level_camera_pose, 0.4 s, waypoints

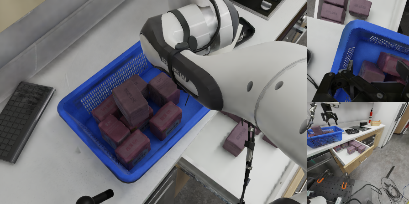R 85 677 456, 11 99 -6, -44 -1 -90, 81. Camera 851, -4 87 50, 100 4 0
R521669364511599494456499410081

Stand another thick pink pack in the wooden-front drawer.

R475665352500600500417500444081
